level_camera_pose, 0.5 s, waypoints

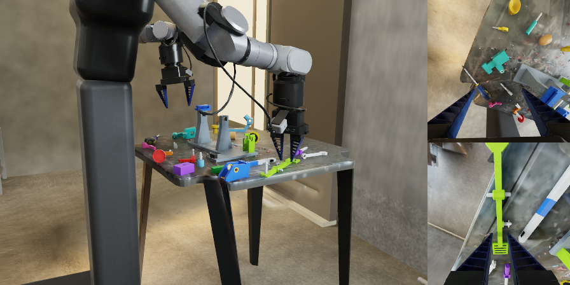R 217 301 1129, 0 100 0, -85 0 53, 31. L -140 185 1509, 15 99 -4, 86 -15 -49, 103. Camera 325, 0 22 98, 100 0 0
R554575532500600500415500553031 L465546627515599496586485451103

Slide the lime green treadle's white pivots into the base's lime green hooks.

R554578532500600500415500553030
